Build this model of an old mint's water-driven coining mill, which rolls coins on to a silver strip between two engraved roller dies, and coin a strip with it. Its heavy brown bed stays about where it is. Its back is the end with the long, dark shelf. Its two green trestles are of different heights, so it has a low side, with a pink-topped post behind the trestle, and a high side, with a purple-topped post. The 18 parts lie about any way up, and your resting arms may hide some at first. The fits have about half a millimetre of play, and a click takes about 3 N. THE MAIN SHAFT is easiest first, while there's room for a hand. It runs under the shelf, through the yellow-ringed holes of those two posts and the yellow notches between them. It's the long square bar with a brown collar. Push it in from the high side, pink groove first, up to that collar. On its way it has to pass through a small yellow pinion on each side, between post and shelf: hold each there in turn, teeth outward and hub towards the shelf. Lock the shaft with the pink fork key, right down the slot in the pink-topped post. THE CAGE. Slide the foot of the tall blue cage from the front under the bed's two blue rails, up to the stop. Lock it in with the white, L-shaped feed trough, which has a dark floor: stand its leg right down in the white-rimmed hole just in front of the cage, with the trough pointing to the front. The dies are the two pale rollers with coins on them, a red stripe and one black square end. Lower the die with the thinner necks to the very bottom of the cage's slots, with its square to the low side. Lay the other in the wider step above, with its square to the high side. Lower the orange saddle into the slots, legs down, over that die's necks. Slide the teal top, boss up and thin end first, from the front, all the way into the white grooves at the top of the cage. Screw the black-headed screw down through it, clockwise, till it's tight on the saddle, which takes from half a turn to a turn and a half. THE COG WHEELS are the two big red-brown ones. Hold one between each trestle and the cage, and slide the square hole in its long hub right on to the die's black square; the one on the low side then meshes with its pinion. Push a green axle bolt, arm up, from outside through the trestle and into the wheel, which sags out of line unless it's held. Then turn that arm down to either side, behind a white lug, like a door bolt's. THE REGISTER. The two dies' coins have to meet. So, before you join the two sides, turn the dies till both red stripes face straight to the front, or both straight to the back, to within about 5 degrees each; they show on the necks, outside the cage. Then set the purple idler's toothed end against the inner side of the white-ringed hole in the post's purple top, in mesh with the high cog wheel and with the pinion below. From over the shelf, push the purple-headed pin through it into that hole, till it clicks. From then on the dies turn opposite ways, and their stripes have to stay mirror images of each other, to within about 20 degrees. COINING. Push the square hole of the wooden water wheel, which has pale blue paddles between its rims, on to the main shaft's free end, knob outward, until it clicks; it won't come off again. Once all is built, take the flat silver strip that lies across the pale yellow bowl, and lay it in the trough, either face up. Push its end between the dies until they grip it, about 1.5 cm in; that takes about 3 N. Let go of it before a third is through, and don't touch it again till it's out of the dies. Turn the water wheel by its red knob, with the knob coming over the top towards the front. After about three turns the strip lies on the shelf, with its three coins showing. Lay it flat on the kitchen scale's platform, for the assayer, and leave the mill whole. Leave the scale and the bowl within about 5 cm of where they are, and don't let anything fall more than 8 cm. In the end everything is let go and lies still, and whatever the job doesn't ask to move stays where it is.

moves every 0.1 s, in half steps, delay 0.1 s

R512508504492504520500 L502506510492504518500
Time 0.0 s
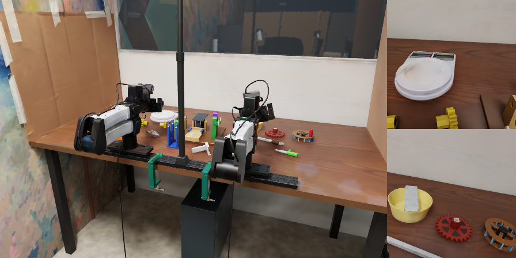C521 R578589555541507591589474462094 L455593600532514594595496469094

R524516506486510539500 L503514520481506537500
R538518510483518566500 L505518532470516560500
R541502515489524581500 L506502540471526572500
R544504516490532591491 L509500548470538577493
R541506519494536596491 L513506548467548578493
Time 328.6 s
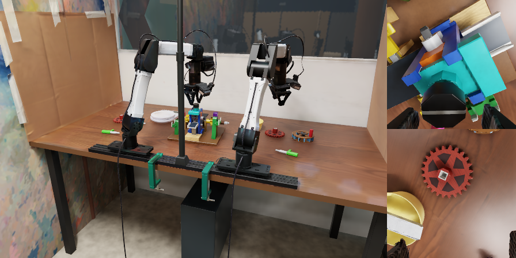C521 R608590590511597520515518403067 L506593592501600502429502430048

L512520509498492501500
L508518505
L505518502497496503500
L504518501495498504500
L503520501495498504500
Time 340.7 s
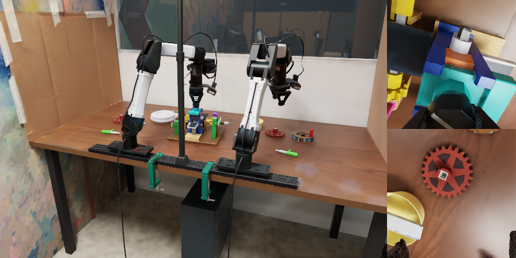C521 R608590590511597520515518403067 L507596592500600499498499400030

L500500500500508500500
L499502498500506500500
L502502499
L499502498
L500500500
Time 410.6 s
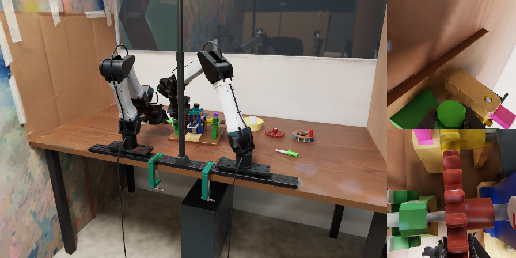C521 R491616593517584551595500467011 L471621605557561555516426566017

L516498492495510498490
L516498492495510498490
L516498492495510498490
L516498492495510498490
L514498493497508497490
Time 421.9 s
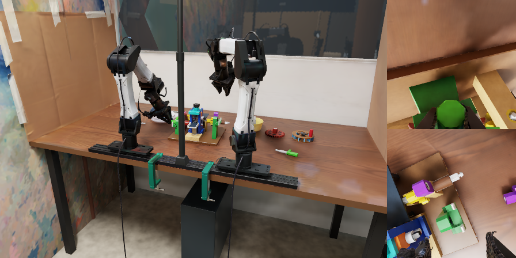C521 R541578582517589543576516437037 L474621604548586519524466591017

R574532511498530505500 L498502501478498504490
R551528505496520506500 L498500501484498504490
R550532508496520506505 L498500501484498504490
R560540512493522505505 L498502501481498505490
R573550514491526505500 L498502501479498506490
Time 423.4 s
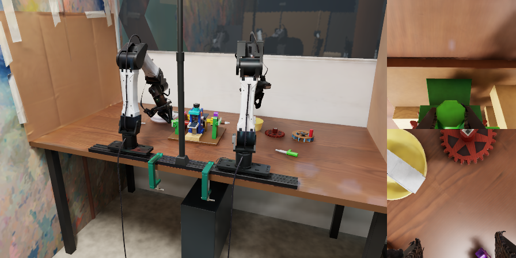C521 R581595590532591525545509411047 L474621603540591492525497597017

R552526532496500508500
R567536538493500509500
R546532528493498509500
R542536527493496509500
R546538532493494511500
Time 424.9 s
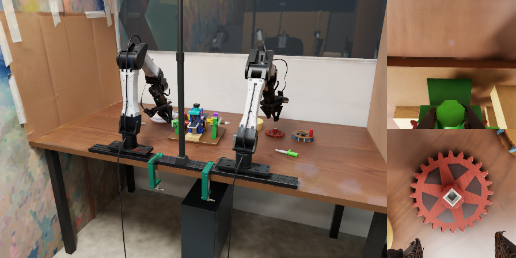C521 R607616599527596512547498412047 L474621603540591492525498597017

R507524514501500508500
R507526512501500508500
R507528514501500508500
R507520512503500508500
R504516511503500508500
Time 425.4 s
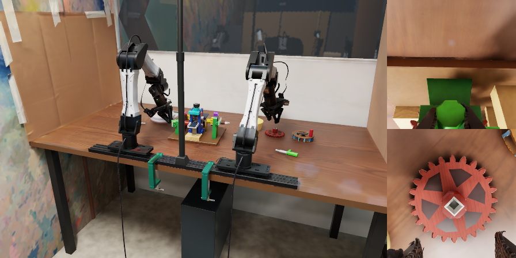C521 R608619600526596511547497412047 L474621603540591492525498597017

R503510509503500508500
R502510510503500508500
R502510510503500508500
R500510506
R499506504
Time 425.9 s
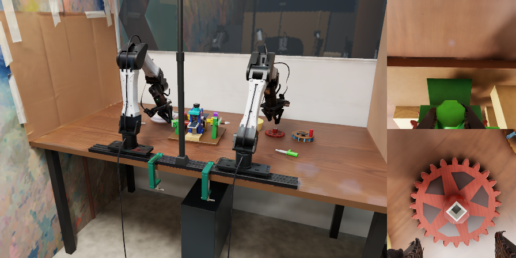C521 R609620601524596512547499412047 L474621603540591492525498597017

R499502504
hold
hold
hold
hold
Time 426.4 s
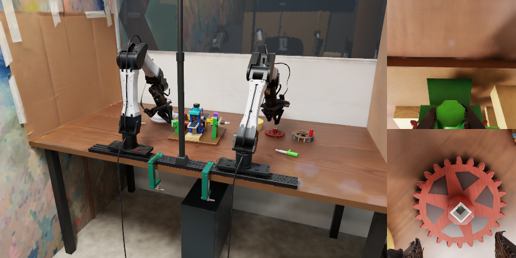C521 R608620602523597513547500412047 L474621603540591492525498597017

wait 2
R509524497497502499500 L498502501496498499516
R517548494497504499500 L498502501496498499516
R516548490 L496502501496498499513
R509554484492502503500 L481492513504498505500
R505558483492500503500 L476480517504496505500
R501554485492500503500 L477478519506496506500
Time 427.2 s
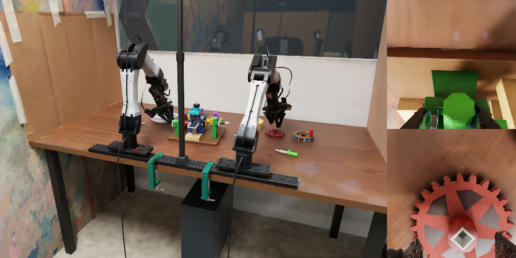C521 R612626604524596515546502411047 L476620602543589488526501597031

R495546481491500503500 L473474525511498507500
R492534484492500503500 L467472527512498510500
R493526488 L460474529514496514500
R493526488 L451478535519496517500
R493524488494498502500 L451484535519496518500
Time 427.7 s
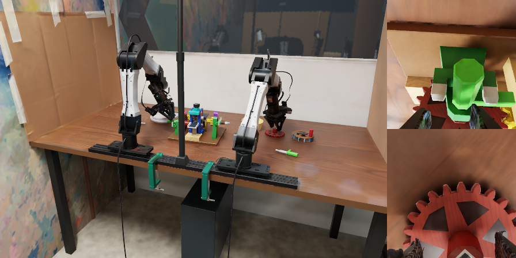C521 R613630604524596514546502411047 L477615600548586483527504596032

R493520488 L448486534518496521500
R493516486 L450486531516496522500
R493516486 L447484530516496522500
R492516484 L447486530516496522500
R492516484 L450490531518496521500
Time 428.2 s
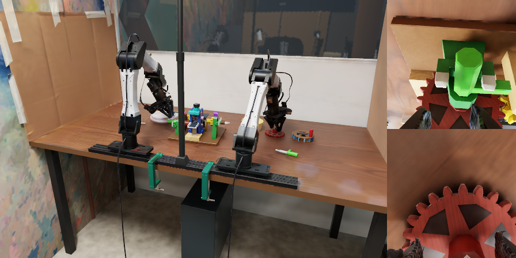C521 R613631605524596514547501412047 L476612600549586482527505596032

R493514486 L452496532519496523500
R495508491 L453498530519496523500
R496502495 L453500530519496523500
R497500499 L453500530519496523500
L453500528517496524500
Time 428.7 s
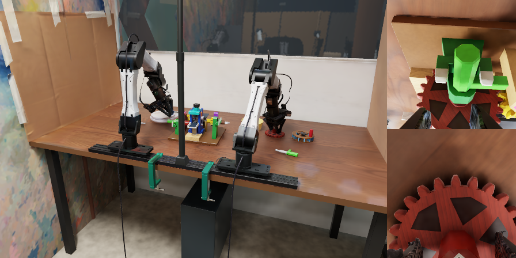C521 R612633603523597512547500412047 L476611601549586483527504596032

L454504527514496522500
L461508521512498521500
L469512513507500519500
L477512506505500515500
L483508506504500511500
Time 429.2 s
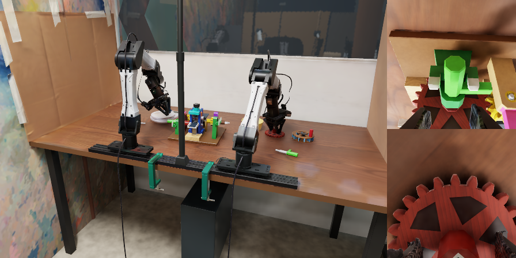C521 R612634603523597512547500412047 L472610603544589488525500597032

L488506502501500508500
L494504500
L498502501
hold
hold
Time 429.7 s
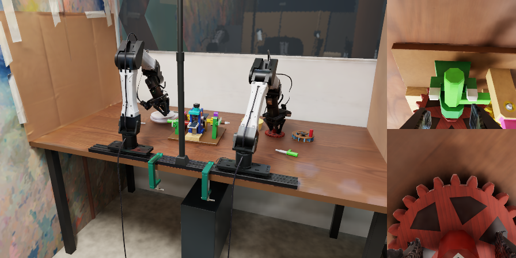C521 R612634603523597512547500412047 L470611604540591490525500597032

hold
R502498499502502499474
R502498499502502499474
R500498500502500499487
hold
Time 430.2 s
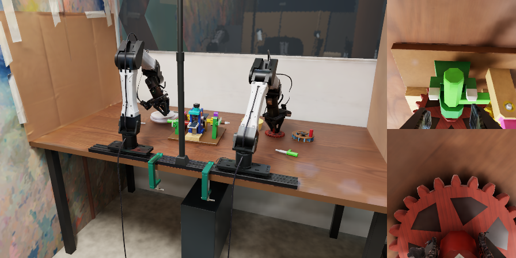C521 R612634603523597512547500412025 L470611604540591490525500597032

hold
hold
R500498500500500500475
hold
hold
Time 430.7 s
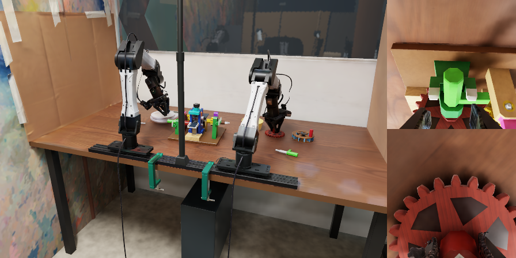C521 R612634603523597512547500412025 L470611604540591490525500597032

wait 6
R500468500 L501494491510518505500
R497438499 L500488483519536510500
R479396501508502504490 L499478473531560516500
R465356510518506504490 L493466464542578523500
R446332515528510507490 L488462462548590527500
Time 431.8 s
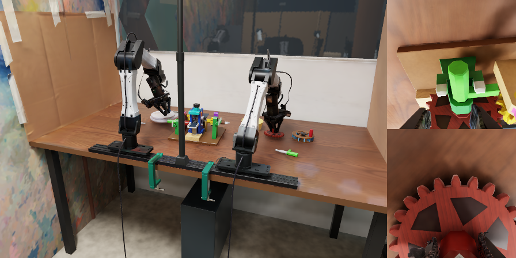C521 R609629597518598504546495411025 L471609602536593491542493590032

R427332516532512512490 L484466461547596530500
R404352511532512518490 L480472463544598533500
R394370506530512523490 L478476463543600536500
R387380505528512526490 L479476465541602536500
R382384502527512528490 L476476464541602536500
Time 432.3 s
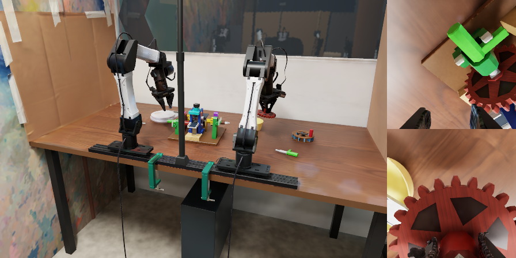C521 R594602594510598516541510409025 L472600594520598502587481546032

R376386504528510530490 L477476466540602539500
R372386506526508531490 L474478465538602540500
R370384511527506533490 L474482465536600542500
R367384514527506535490 L473482467535600545500
R363390515526504537490 L474482469535600545500
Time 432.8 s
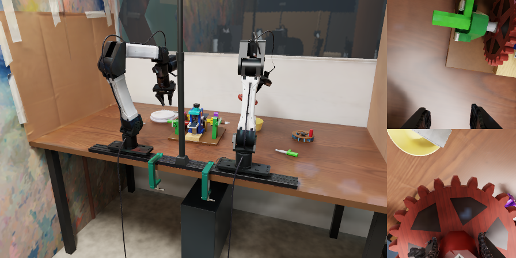C521 R570583592494596526535526410025 L472593586509598518598495480032

R361394514524502538490 L475482471537600544500
R356400514521498539490 L475480473538598546500
R353406511517494541490 L475480473538598546500
R346418509513488542490 L477480477540596547500
R343430506509484542490 L477480478540596547500
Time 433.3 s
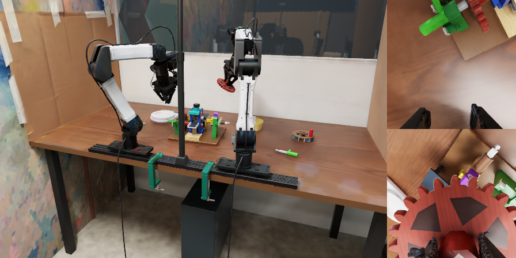C521 R543567595474590536531543415025 L472586578507593536564524427032

R339454501504478539490 L480480480543594548500
R338478499498474537490 L481478482545594548500
R341512496492466531490 L481478483547592547500
R347536489486462526490 L482478485550592546500
R359562481483458519490 L486480486552590545500
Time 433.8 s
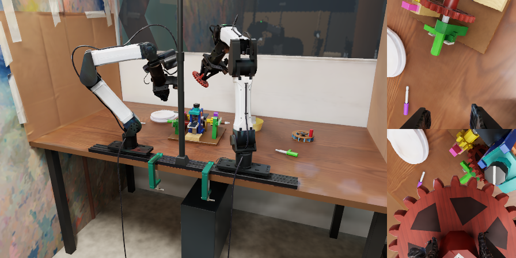C521 R512562594451582530537551422025 L472580571517584552501552415032

R369584473482454515490 L487480488554588544500
R385602465482454509490 L490480491558586543500
R397612463482452504490 L494482494562584541500
R419596465486458503490 L498490505561568540500
R435580473491464503490 L501496515560556536500
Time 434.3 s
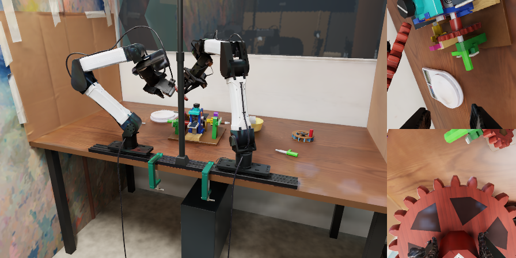C521 R489579588442581506555545429025 L472574565537571560447569451032

R460548483495476504490 L508512533549524531500
R473526491498484505490 L512522545539500526500
R481512494498490505490 L503522537526492520500
R483512495498492505490 L495518527519494517500
R483512495498492505490 L493510515513496508500
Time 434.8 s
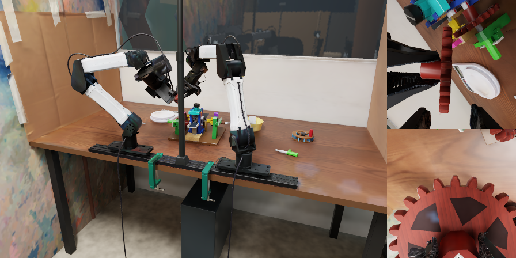C521 R485585586442581499562543434025 L475576569536562569432569474032

R483512495498492505490 L492508513510496505500
R486512497497494503490 L493508511508496505500
R490510497 L493510509508496504500
R495504498 L495506508505496502500
L496504506
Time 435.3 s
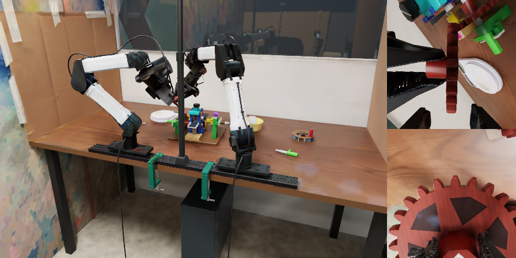C521 R483587585441580496563543435025 L474576570534561572430567476032

hold
hold
hold
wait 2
L502506506500500500500
L504512511
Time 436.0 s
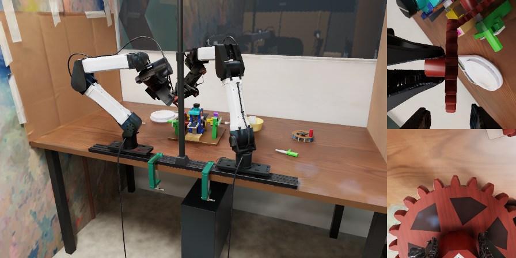C521 R483587585440580496563543436025 L474577571533559573431568476032

L507516512501500504500
L508516510501504508500
L508514504498506507500
L506510498498506507500
L504514501496506508500
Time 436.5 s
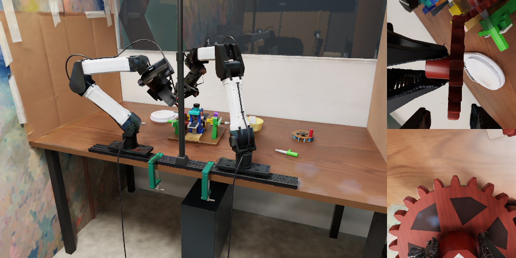C521 R483587585440580496563543436025 L475578574532557575432569476032

L504518505498504505500
L508522510498506505500
L509522507496506506500
L509520507496508508500
L507516502496508508500
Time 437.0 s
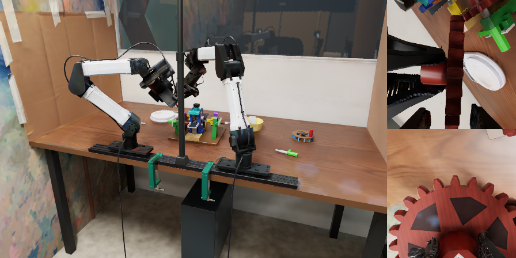C521 R483587585440580496563543436025 L476580577531557576433570475032

L509516501496508506500
L511514502495508504500
L512516504495508504500
L511516502495510504500
L510514498495510504500
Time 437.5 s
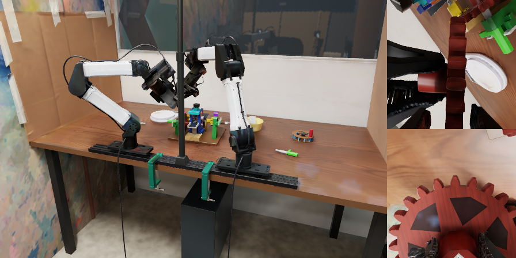C521 R483587585440580496563543436025 L477582580531557576432569476032

L509510495495508504500
L508506493497508503500
L506506494496506501500
L506506494496506501500
L506506494496506501500
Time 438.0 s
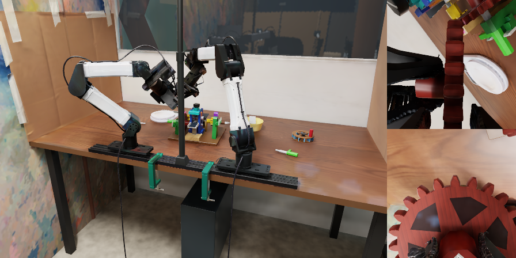C521 R483587585440580496563543436025 L477583580531558575431568477032

L506504494
L505504496
L503502497
hold
hold
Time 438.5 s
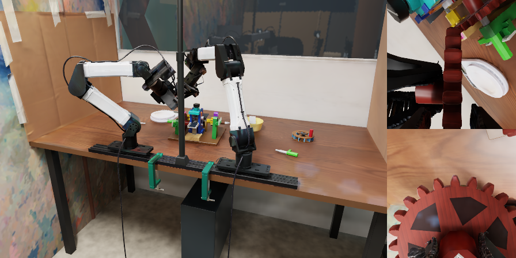C521 R483587585440580496563543436025 L478583579533559574430568477032

hold
L500500500500500500477
L500500500500500500477
L500500500500500500489
hold
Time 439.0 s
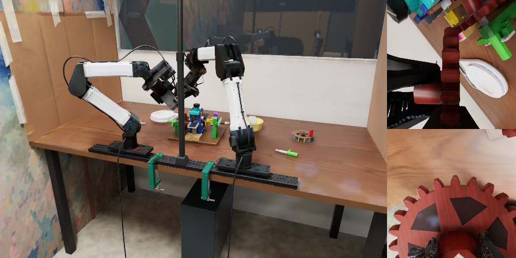C521 R483587585441580496563543436025 L478584579532559574430567477010

hold
hold
L502498499500500500490
L500498500500500500490
L500498500500500500491
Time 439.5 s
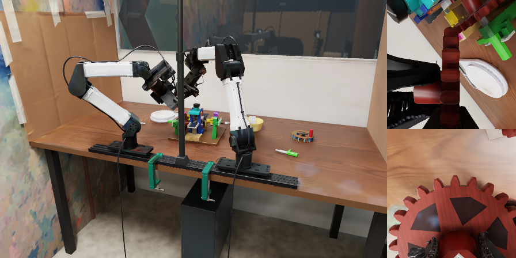C521 R483587585441580496563543436025 L478584579532559574430567477010

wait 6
R500500500500500500514
R500500500500500500514
R500500500500500500512
hold
hold
